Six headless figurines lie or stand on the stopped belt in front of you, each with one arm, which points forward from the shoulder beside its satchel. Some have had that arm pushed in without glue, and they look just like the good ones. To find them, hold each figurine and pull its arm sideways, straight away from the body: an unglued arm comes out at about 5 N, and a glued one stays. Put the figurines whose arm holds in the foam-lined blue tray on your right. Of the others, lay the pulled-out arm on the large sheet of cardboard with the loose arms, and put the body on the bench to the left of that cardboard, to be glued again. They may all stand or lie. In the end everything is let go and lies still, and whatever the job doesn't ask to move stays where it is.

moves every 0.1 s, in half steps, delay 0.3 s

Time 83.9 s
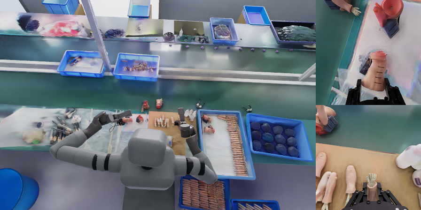C561 R550833396493578562599500511024e588790284 L437830394529589535534525409047e368750309

L501500499500500500505
L501500499
hold
hold
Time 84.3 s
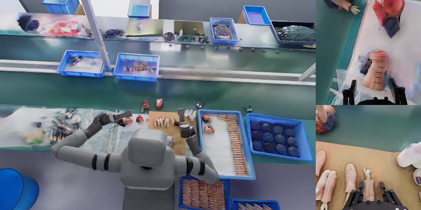C561 R550834396493578562599500511032e590789284 L437831394529589535534525409069e368751309

R500484494
R502468490
R502450487 L499484499
R500442486e516490502 L497468497
R499436490e518488510 L496446498
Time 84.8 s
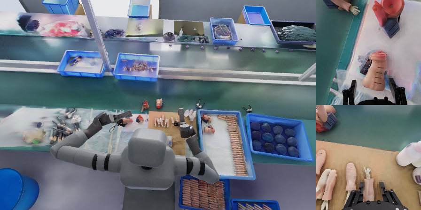C561 R550832395494579561599499511032e591788284 L437831394529589536534525409069e368750309

R503434494 L494436500
R503434497 L496430501
R500436500e501500518 L496430501
R500442500e511494523 L497432503
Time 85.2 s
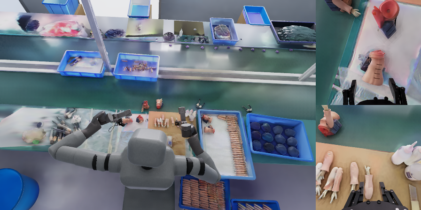C561 R550822392494579561599500511032e592787285 L436825393529589535534524409069e367747308

R503448500 L498434504
R501470501 L498452504
R498486504e531478512 L498468504
R499496501e545466513 L499480501
